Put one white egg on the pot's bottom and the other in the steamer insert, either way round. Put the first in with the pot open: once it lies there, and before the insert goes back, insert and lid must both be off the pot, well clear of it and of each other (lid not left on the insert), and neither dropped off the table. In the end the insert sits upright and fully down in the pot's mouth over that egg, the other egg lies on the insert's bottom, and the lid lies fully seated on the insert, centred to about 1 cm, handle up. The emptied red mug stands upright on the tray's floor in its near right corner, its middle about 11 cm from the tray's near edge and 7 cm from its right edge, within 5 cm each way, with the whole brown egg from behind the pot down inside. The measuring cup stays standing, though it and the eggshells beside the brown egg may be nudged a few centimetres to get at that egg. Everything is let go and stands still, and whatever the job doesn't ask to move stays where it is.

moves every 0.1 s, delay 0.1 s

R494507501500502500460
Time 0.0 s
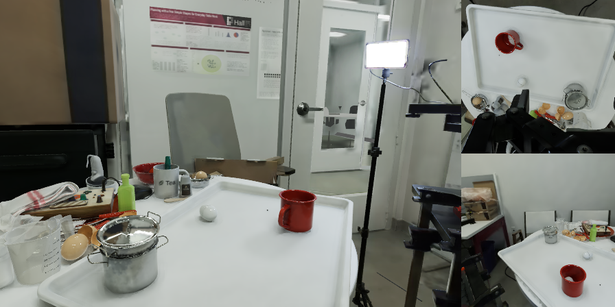C511 R544445345491597521468517407088e669392310

R489513502499504500460
R479524503499508501460
R470532505498510502460
R468534505498511502465
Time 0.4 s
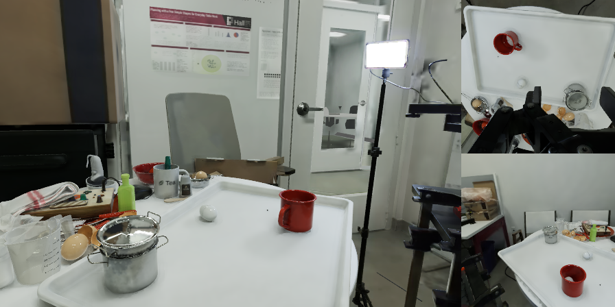C511 R542449345491597521465516408060e666390310

R467536507498512501475
R466536507498513501485
R464537507498514502494
R471529505498511502500
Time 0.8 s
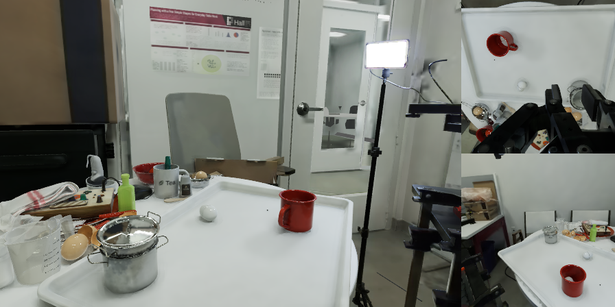C511 R533459346492598520455515412030e657386312

R471529505498511502500
R469529505498512502500
R466531506498513502500
R471525505498511501500
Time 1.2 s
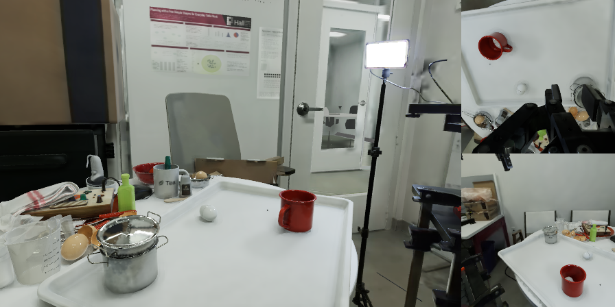C511 R526469347493598519446513416030e647382314

R468527506498511501500
R465527507498511502500
R462531508499512502500
R468525508499510501500
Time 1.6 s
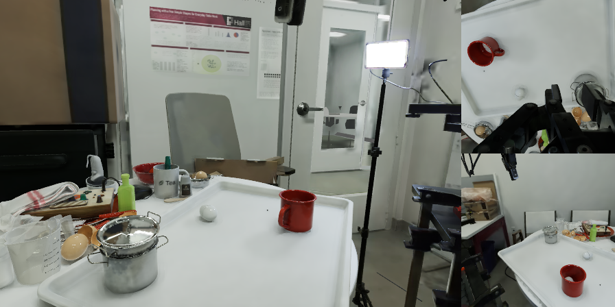C511 R518478348494598517438509422030e636380317

R467527509499510501500
R465528509499511501500
R462531510499512502500
R467526508499510501500
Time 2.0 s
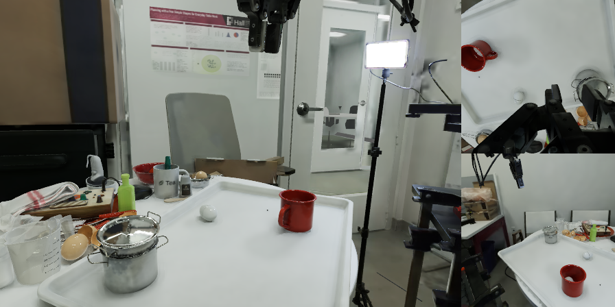C511 R511487349495599516431508428030e625379322

R466528507499510501500
R464529508499511502500
R461532508499512502500
R467527507499510502500
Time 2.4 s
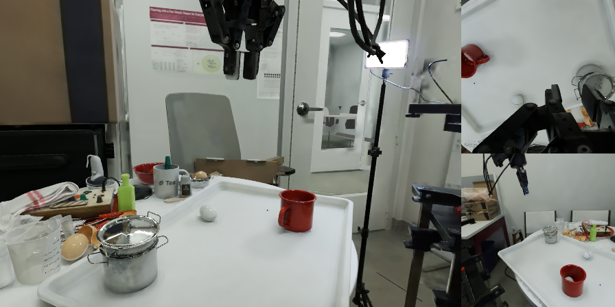C511 R503496350496599515424507435030e613380329

R465529507498510502500
R463530507498511502500
R460533508498512502500
R466527507499510502500
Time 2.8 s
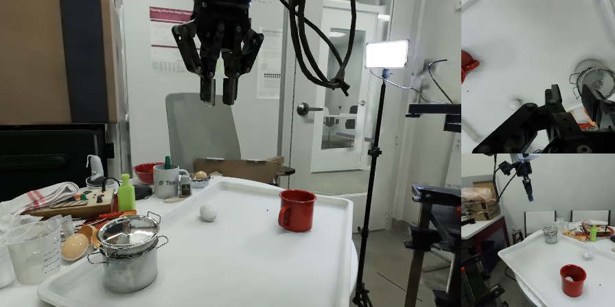C511 R495505351496599514418505443030e602383336

R465529508498510502500
R464531509498511502500
R461533509499512503500
R467528508499510502500
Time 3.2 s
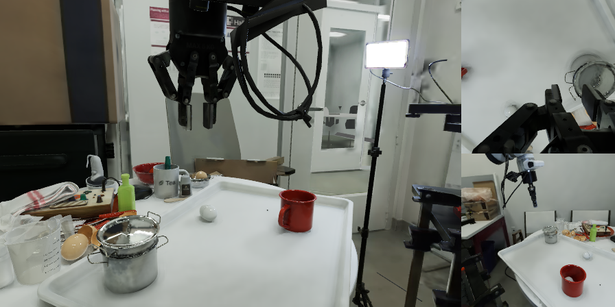C511 R487513353497599512413503451030e592388342

R466530507499510502500
R464531507499511502500
R460534508499512502500
R466528507500510502500
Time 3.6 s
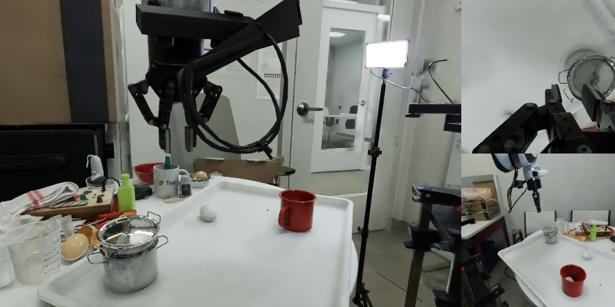C511 R480522354497599511408501460030e582395347

R465530508500510502500
R465530508500511502500
R465530509500511503500
R469524508500509502500
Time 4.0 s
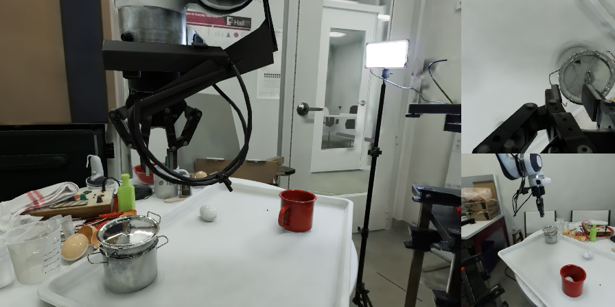C511 R472531355497600509405500469030e574402349

R472522507500507502500
R475518507500506502500
R478515507501506502500
R480512507501506502500
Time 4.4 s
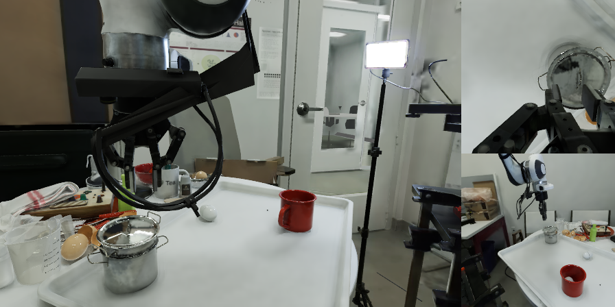C511 R466538355497600508403499475030e568409351

R483510506501505502500
R486507505501504502500
R487506505501504501500
R488505505501504501500
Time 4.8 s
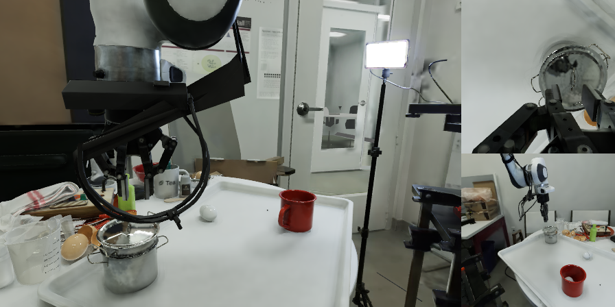C511 R463542356497600507402498479030e565413351

R488506505501504501500
R488506505501504501500
R490505504501503501500
R492502504
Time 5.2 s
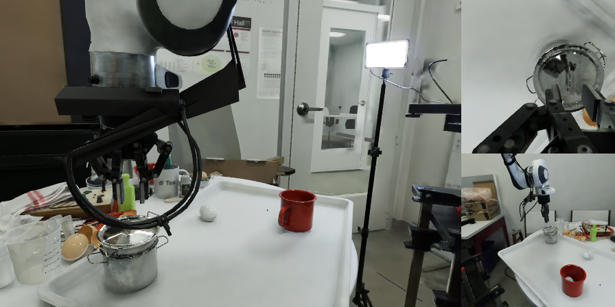C511 R461543356496600507402498481030e564415351

R494500503
R495499503
R496498503
R496499504
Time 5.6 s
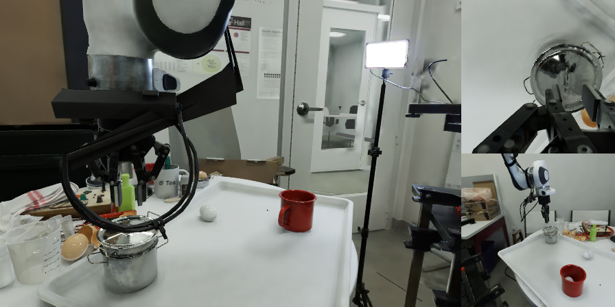C511 R460544356496600507402497482030e563416351

R497499503
R498500502
hold
hold
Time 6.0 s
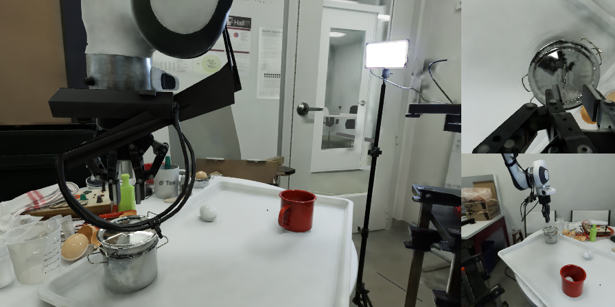C511 R459544357496600508402497483030e563416351

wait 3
R500507501
R499514502
R498520503
R497522502
R496521502
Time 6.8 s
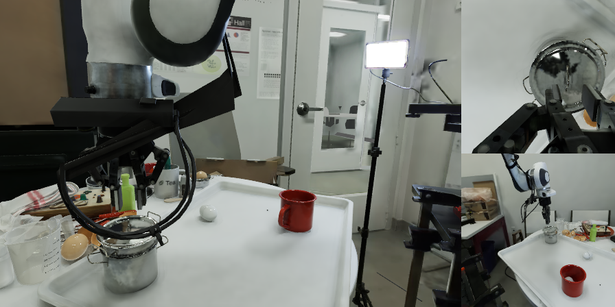C511 R460547358497600508401498483030e561418351

R495517502
R495513502
R496508502
R496507502
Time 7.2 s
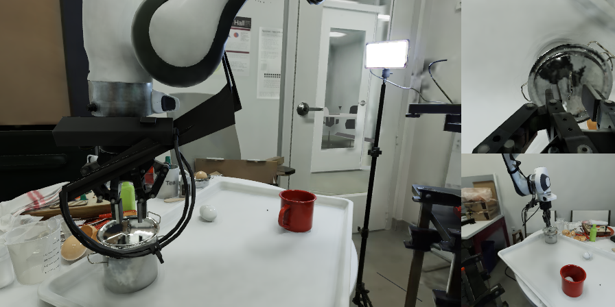C511 R459552358497600508401498484030e560422351

R497507501
R497508501
R497508501
R497506501
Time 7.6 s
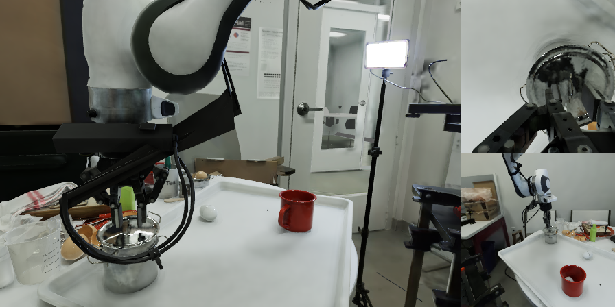C511 R459555358497600508401498483030e559423351

R497503501
R498501501
R498500501
hold
